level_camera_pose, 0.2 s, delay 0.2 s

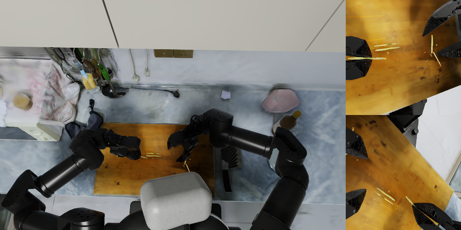R -14 1200 284, -45 85 -29, -56 -1 83, 59. L -172 1203 279, 45 89 -10, -22 0 -98, 1. Camera 1304, -1 93 37, 100 1 0
R496800321455585471444499583059 L457801320545589490478500402001

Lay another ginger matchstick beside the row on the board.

R504795322465586464426498567060 L464795320547588498496500400000
